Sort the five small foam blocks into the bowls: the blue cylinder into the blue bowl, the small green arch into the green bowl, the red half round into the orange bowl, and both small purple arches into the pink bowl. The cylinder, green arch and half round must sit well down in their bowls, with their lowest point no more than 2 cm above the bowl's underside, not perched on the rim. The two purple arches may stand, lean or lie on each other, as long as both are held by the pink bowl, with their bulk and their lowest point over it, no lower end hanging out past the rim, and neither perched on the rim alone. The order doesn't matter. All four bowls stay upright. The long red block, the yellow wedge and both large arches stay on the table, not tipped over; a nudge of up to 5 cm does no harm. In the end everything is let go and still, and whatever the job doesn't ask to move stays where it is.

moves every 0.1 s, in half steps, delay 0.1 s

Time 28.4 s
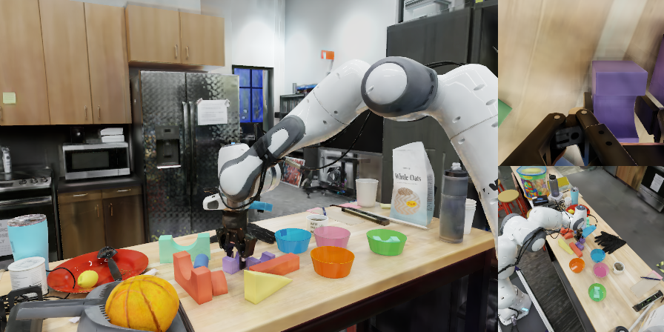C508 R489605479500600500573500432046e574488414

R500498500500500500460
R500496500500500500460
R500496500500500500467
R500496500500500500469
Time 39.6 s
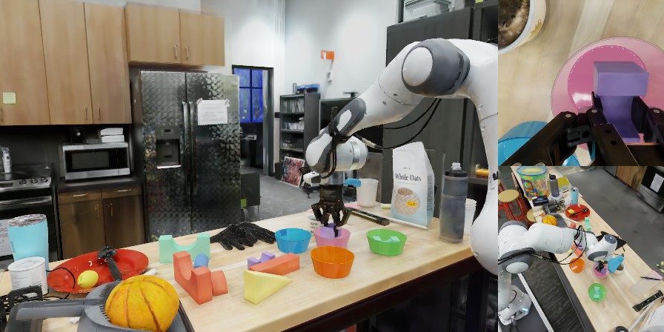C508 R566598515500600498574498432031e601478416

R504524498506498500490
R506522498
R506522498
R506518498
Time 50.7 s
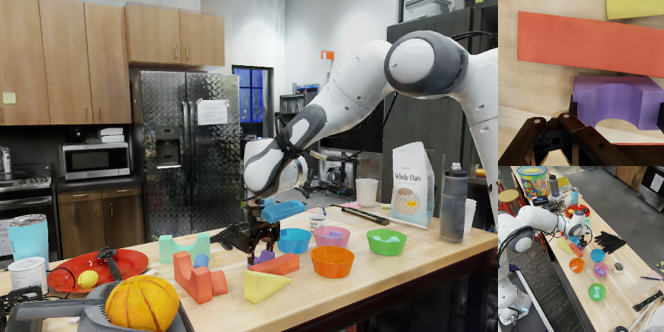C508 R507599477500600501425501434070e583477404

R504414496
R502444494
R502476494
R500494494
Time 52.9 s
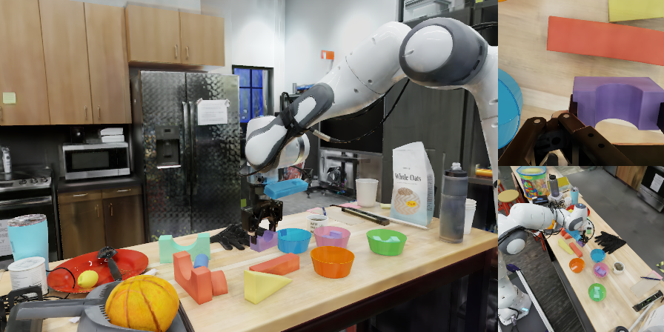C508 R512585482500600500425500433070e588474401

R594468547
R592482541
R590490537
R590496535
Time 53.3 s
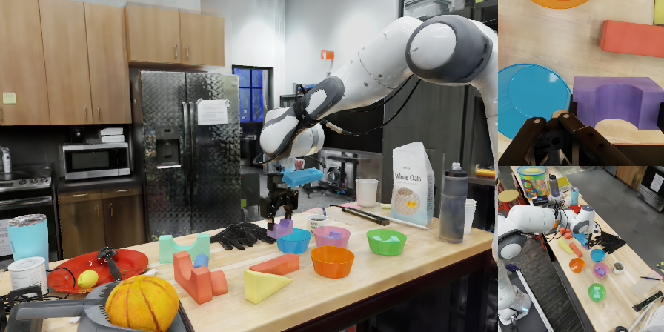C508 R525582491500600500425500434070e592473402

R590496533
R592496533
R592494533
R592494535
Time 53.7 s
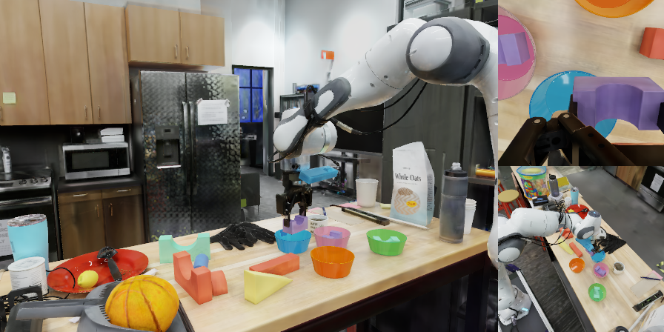C508 R537582499501600500425500434070e595472403

R590496535
R588496535
R586502535
R584508537
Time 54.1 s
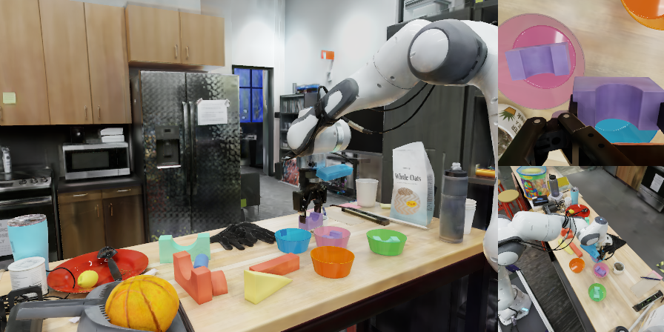C508 R551582506500600500425500434070e597473405

R576514537
R556514529
R540524526
R526530522
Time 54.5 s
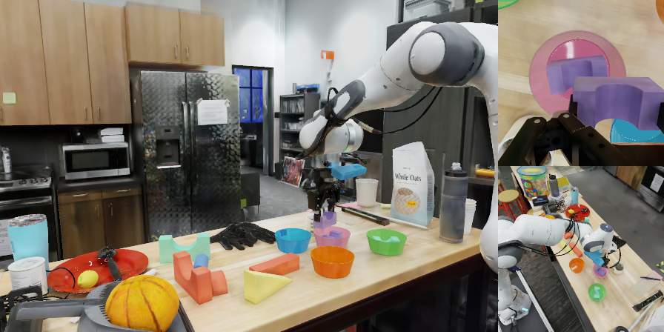C508 R561583510501600499425500434070e599473407

R520532522
R518532522
R516528522
R514522520
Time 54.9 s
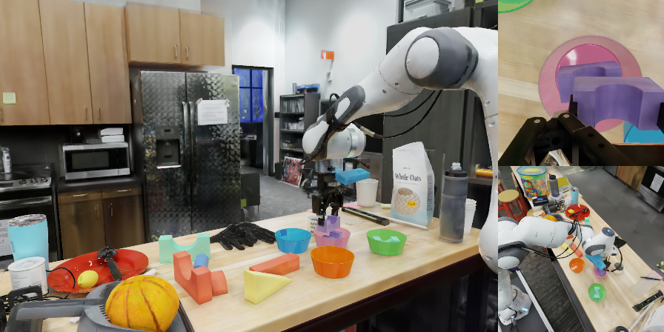C508 R564588512501600498425499433070e599474409

R514518518
R514516518
R514516518
R512514516
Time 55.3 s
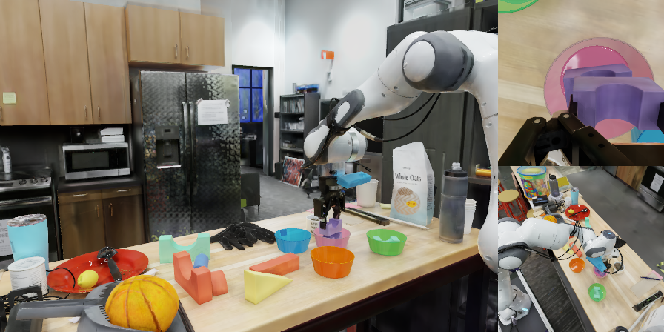C508 R565590513501600498425499433070e599475411

R508510514
R506506512
R504502512
R504502512
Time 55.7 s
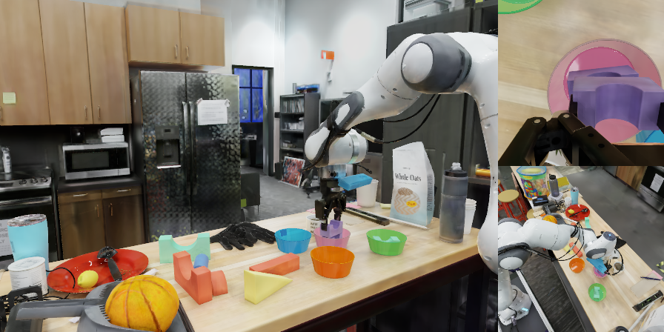C508 R566592514500600499425499433070e598476411

R504502508
R502502504
hold
hold
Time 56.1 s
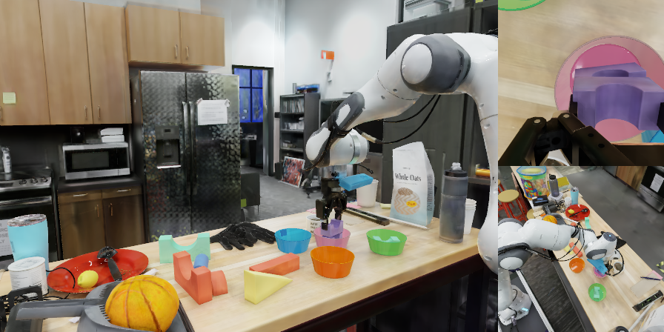C508 R567592515500600500425500434070e598476412

R498500498
hold
hold
hold
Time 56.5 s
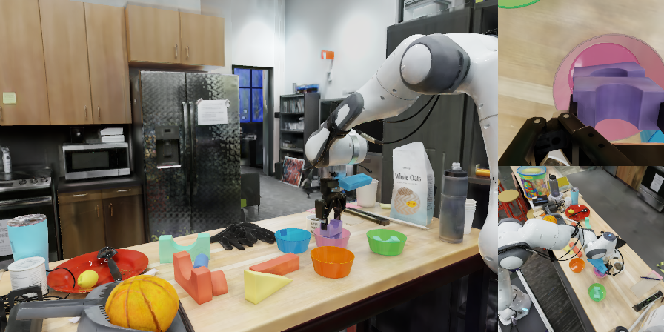C508 R566592515500600500425501433070e598476412

R500500498498502500517
R500500498498500500517
R500500498500500500517
R500500498500500500511
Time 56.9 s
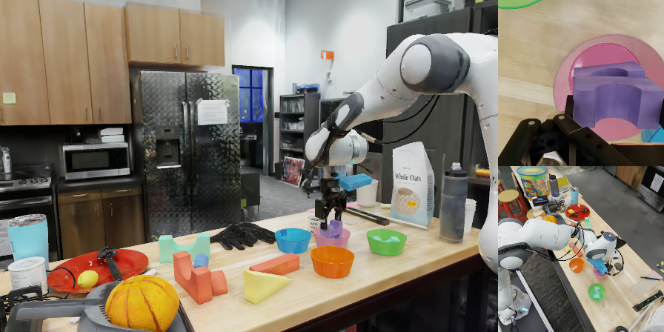C508 R566592515500600500425500434085e598476412

R500470498
R500440498
R500442496
R502452494
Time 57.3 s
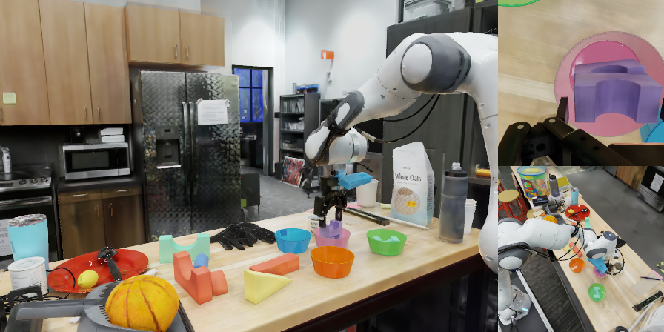C508 R566588516500600501425501434087e599475411

R504470492
R506484490
R506490492
R506492492
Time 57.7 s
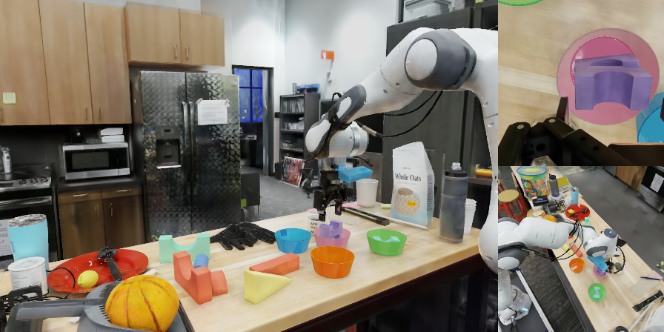C508 R566586516499600501425500434087e599474409

R504490494
R504490496
R502492498
R502496500
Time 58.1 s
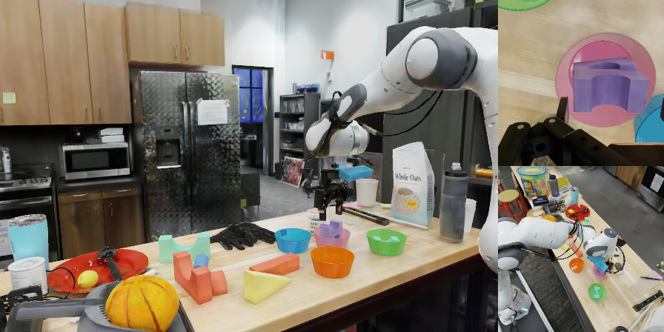C508 R566584515500600500425500434087e599474409

hold
hold
R502504502
R502504502
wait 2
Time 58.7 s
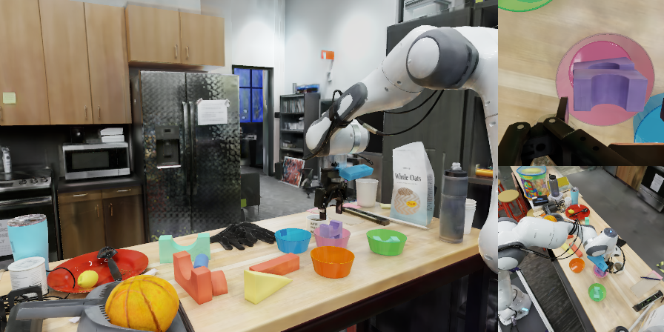C508 R566584515500600500425500433087e600474409

hold
hold
hold
R472496490500508500477
R446488481500514500477
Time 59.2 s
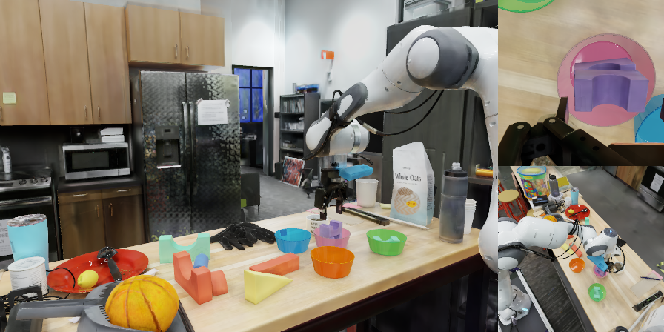C508 R566584515500600500425500434084e599474408

R424480471500516500480
R412480465500518500489
R408480463500518500500
R410482463500518500500
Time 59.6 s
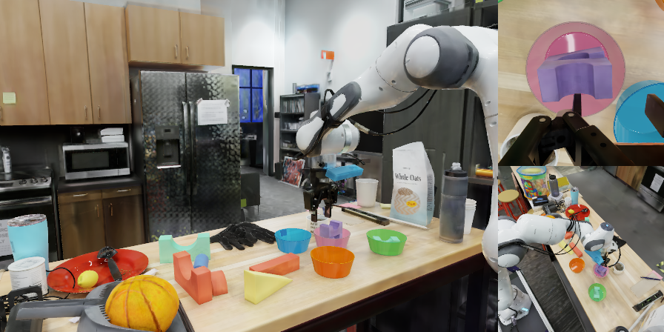C508 R554583510501600500419501441064e597474407

R440486475498514500500
R440488475498514500500
R436490475500516502500
R422494471500518502500
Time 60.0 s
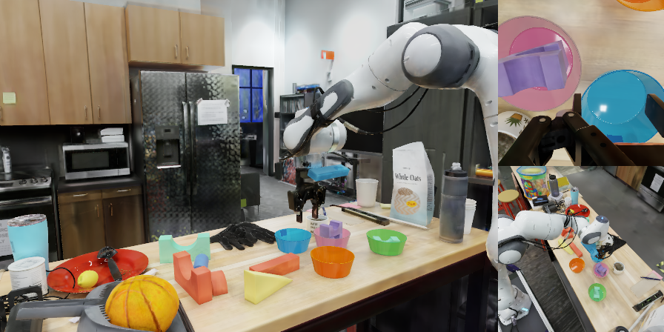C508 R543582506501600500415501448064e594474406

R438496477500512500500
R434498477500512500500
R428498477500516500500
R418500475498518500500
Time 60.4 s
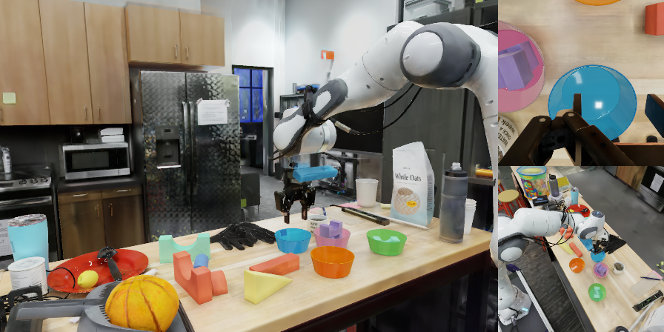C508 R533581501500600501411501455064e592474405

R436500483498512500500
R432500481498512500500
R428500481498516500500
R416500477500518500500
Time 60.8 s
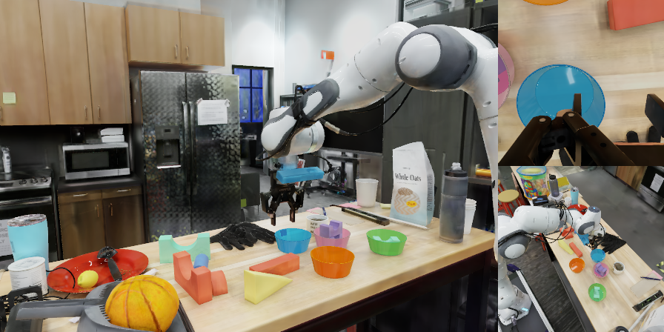C508 R523581497500600500408500462064e589475405

R434500483500512500500
R430502481498512500500
R428502479498516500500
R416500475498518500500
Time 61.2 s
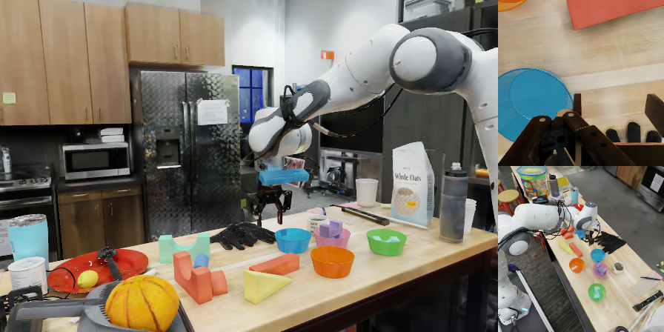C508 R512581493500600500405500469064e585477405

R434502483498514500500
R428502481498514500500
R424502481498516500500
R414500475498518500500
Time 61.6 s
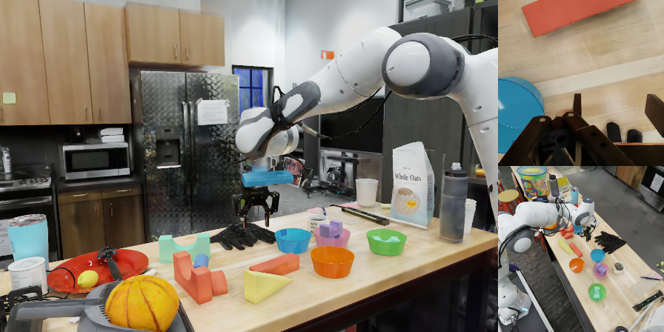C508 R502581489500600500403500477064e581479406

R432500481498512500500
R428502481500512500500
R424502481500514500500
R414502475498518500500
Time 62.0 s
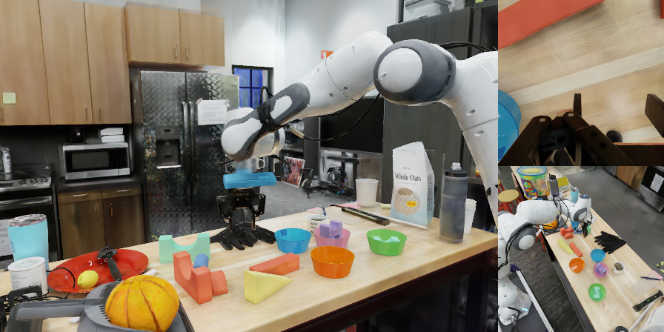C508 R491581485500600501401500484064e576482406

R432502481498512500500
R428504481498514500500
R424506481498514500500
R420506479498516500500
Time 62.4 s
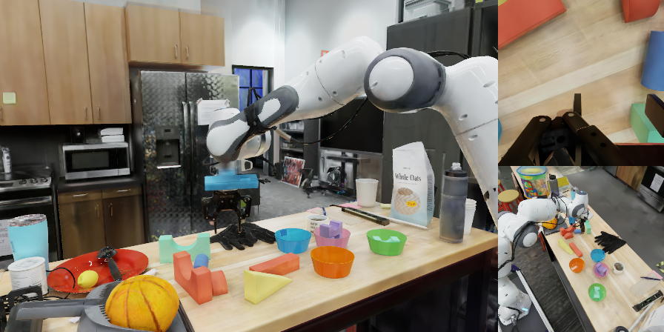C508 R481581481500600501400500492064e571485406

R430506483498512500500
R438510485498512500500
R446514489498510500500
R454514490498510500500
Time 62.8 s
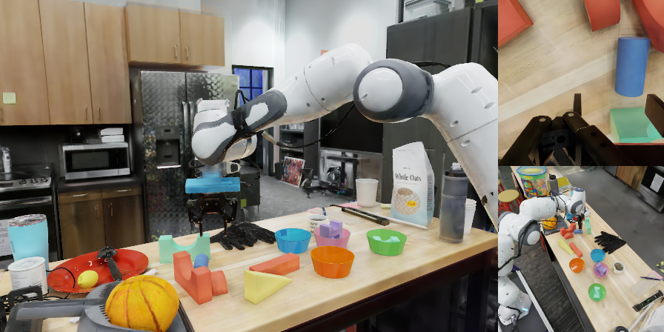C508 R472582478500600501400500498064e566489407

R458514492498508500500
R464512494498506500500
R470510494
R472508494498504500500
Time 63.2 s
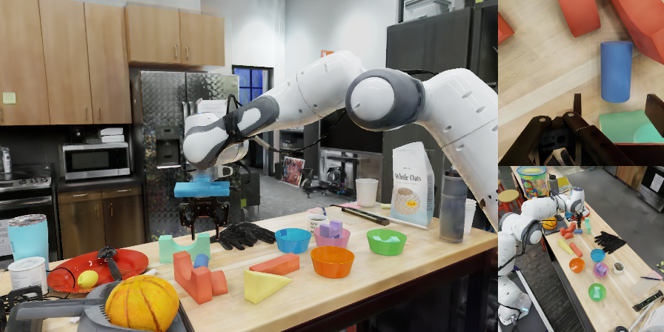C508 R467584476500600501400500502064e563492407

R474508494
R476508494498504500500
R478508494
R482506496
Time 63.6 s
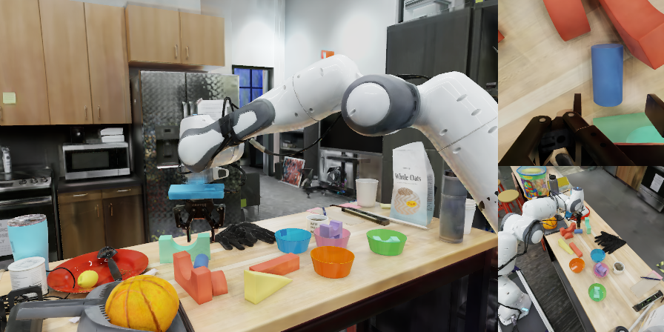C508 R465585476501600501400501504064e562494407

R488502498
R490500498
R494500500
R494500498
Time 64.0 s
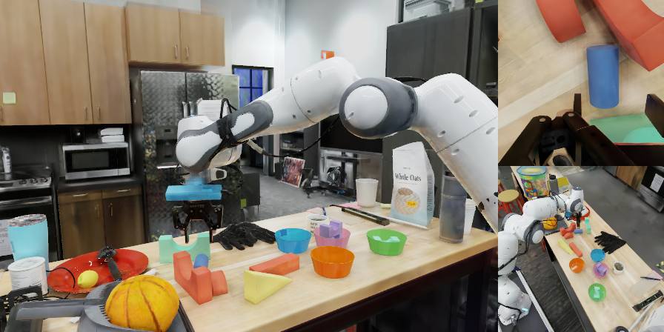C508 R464585476501600501400501504064e561495408

R494502498
R494502498
R496502498
hold
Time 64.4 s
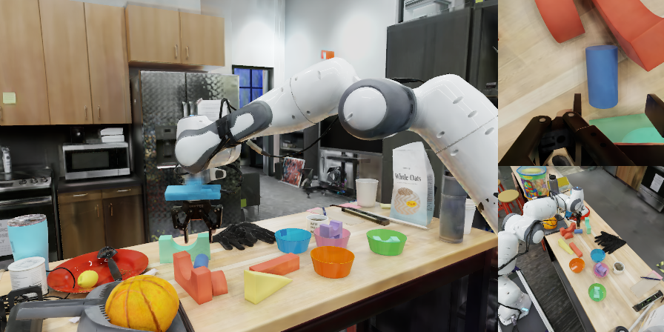C508 R463586475501600501400501504064e560495408

hold
hold
hold
hold
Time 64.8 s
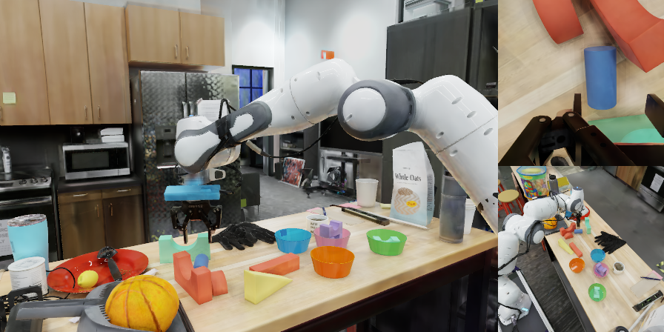C508 R463586475501600500400501504064e560496408

hold
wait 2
R502528500498494500500
R504552504498488500500
R506568506500482500500
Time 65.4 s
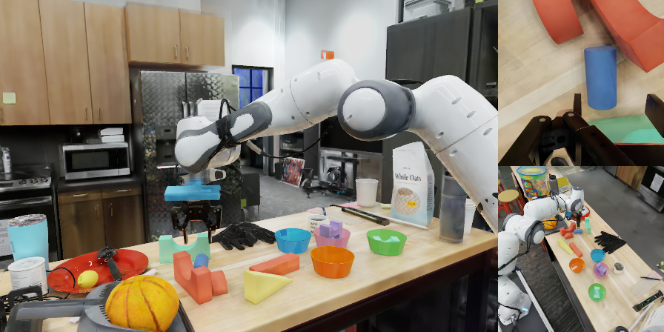C508 R463587475501600499400501503064e560497409

R504558508500484502500
R502552506502488504500
R500542504502492504500
R500536502502494504500
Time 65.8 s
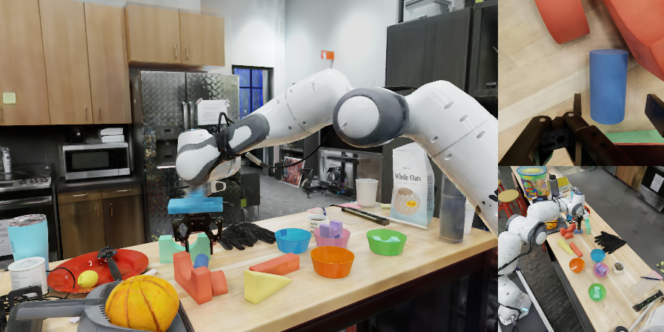C508 R464596476502600498400502499064e559499410

R502532500502494504500
R502528502502494504500
R502526502502494504500
R502524502502494504500
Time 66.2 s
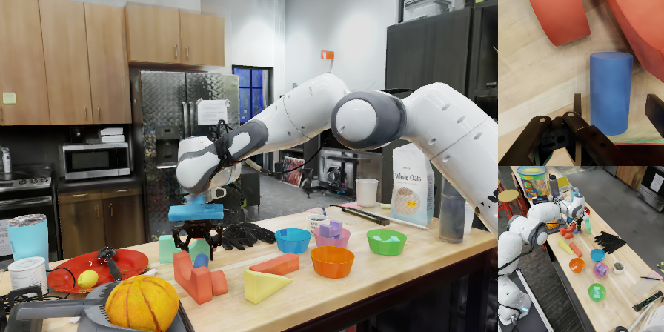C508 R464600476502600498400502499064e558501411

R502524502502494502500
R502524502502494502500
R500520502504494504500
R500514502504494504500
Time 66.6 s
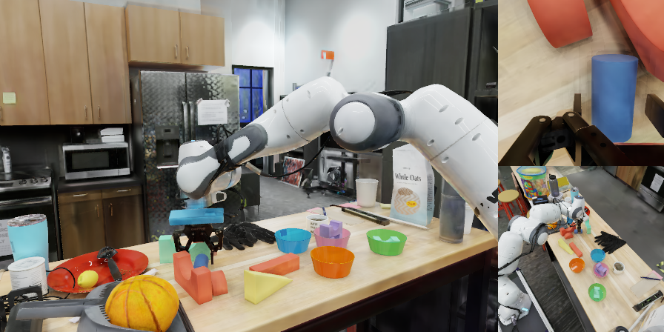C508 R464603476502600498400502498064e558501411

R500508502504496504500
R502504502502496502500
R502504502502496502500
R502504502502496502500
R502504502
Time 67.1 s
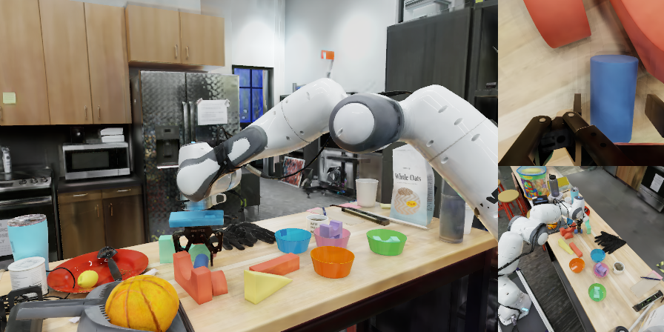C508 R463603476501600499400501498064e558502411

R504502500
R506500500
R506496500
R504494500
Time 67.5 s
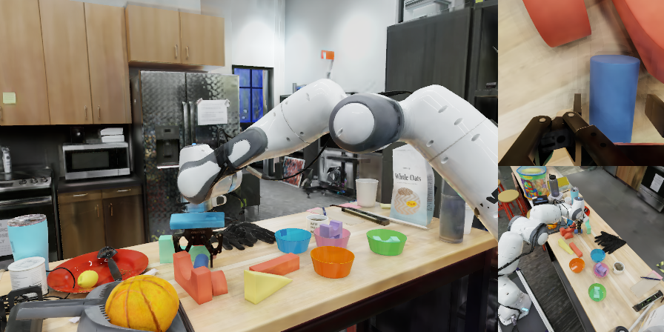C508 R463605476500600499400500497064e558502411

R504494500
R504494500
R504496500
hold
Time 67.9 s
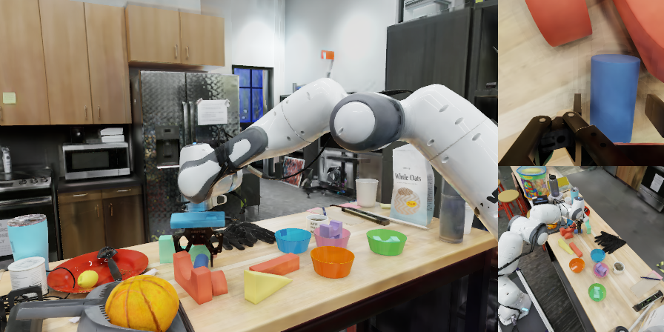C508 R464604476500600499400500496064e558501411

hold
hold
hold
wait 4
R498500500502500500460
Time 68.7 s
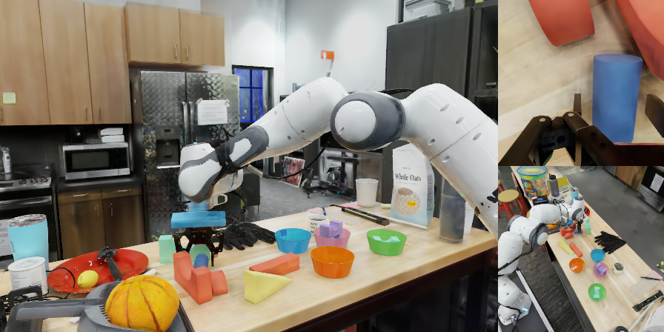C508 R464604476500600499400500497064e558501411

R498500500502500500460
R498500500500500500460
R498500500500500500460
R498498500500500500460
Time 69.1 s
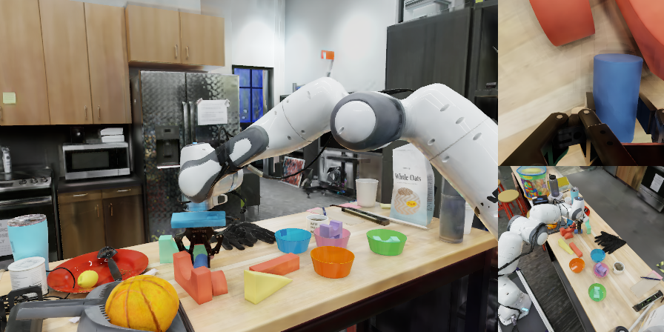C508 R464604476500600499400500496034e558501411

R498498500500500500467
R498452500500500500467
R498406500500500500466
R500362500
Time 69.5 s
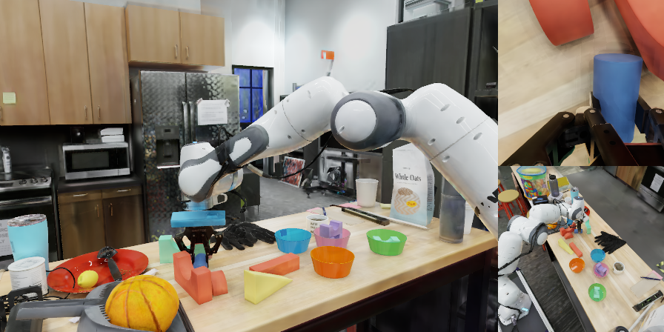C508 R464600476500600500400500496034e559499410

R502338498
R504380498
R504432498
R502482498
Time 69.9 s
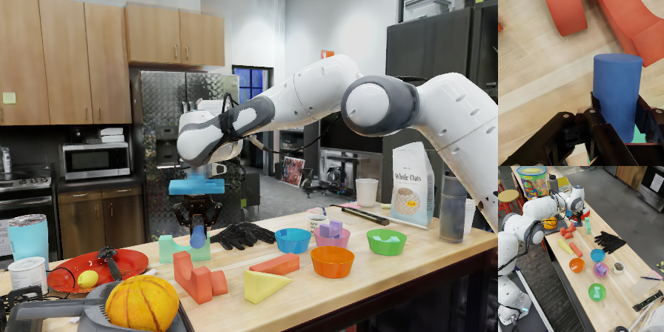C508 R464579476499600501400499496034e562494408

R500508500
R498514500
R496510502
R494502504
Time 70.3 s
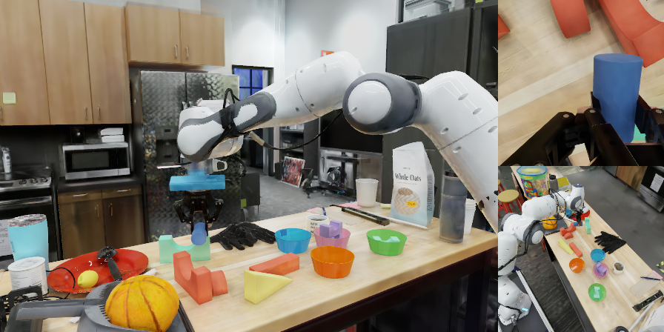C508 R465580476501600500400501496034e562494408

R494496504
R494494502
R496496502
hold
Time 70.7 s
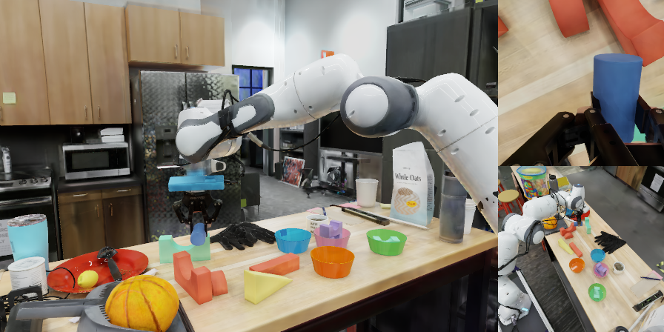C508 R464580476501600500400501496034e562495408

hold
hold
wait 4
R528500512
R554500527
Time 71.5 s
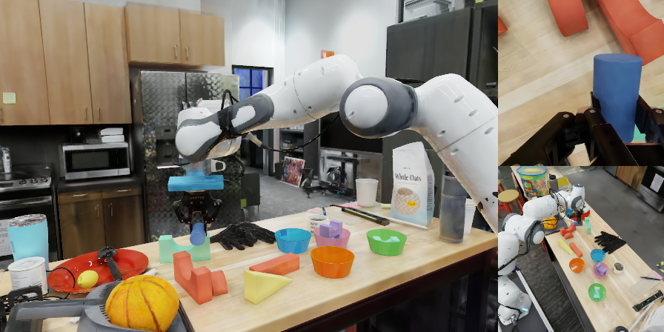C508 R464580477501600500400501496034e562495409

R578500537
R572498529
R576496527
R580494523
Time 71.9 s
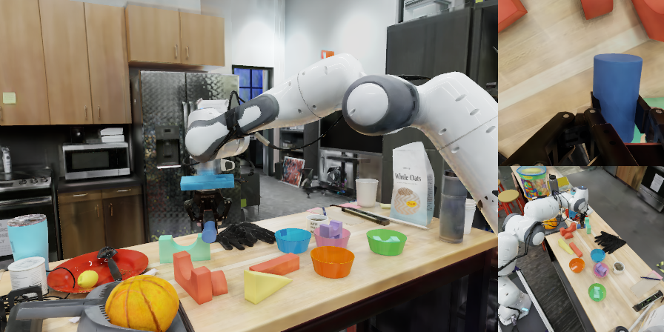C508 R473581484503600500400503497034e565493410

R588496525
R572496515
R574496515
R576498515500500506490
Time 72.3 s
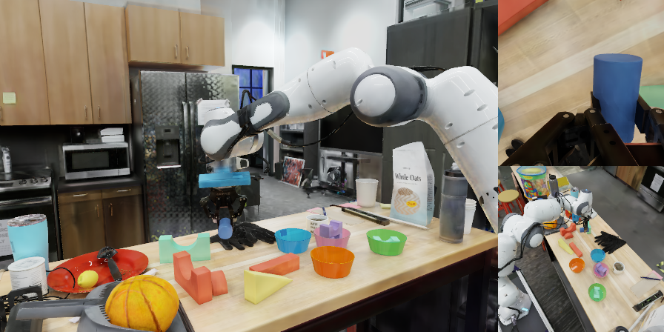C508 R484581490503600500400503497034e570489411

R584498521500500506490
R570498513500500506490
R572496515498500506490
R574496515498500508490
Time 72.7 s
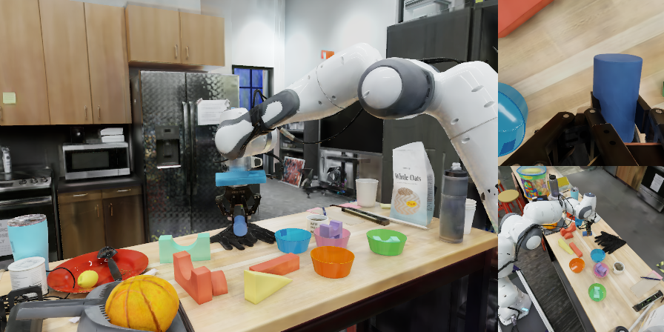C508 R495581495504600500400504497034e574486411

R582498521498500508490
R566498513500500508490
R568498513500500508490
R570498515500500508490
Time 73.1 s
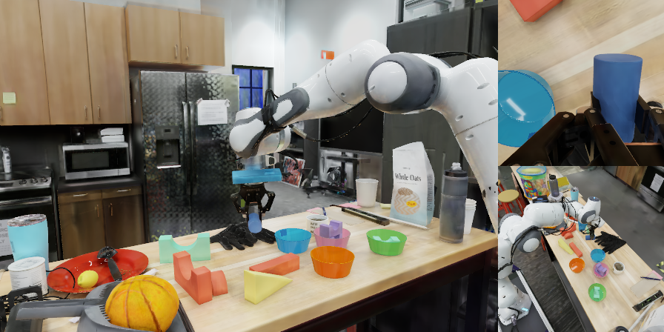C508 R505581501503600500400503496034e578484412

R578498519498500508490
R564498513498500508490
R566502515500500508490
R566508517500500506490
